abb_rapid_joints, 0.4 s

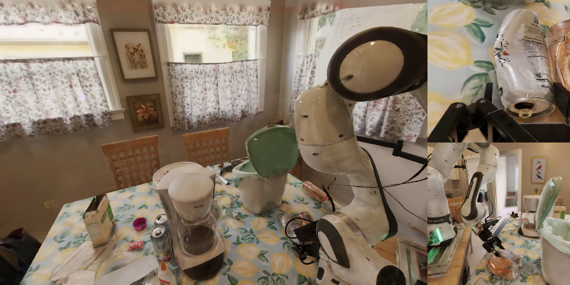R joints 9 36 -3 -159 -139 117 3, 332 -101 35, 59 -54 -61, -56 -81 18, 70. Camera 224 479 662, 64 -68 -36, -75 -66 -7
MoveAbsJ [9.2,36.4,-2.9,-159.1,-138.6,116.6,2.6], vmax, fine, tool0;
g_MoveTo 70.1;

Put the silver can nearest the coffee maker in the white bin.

MoveAbsJ [9.3,36.1,-2.8,-159.6,-138.6,116.7,2.3], vmax, fine, tool0;
g_MoveTo 69.8;
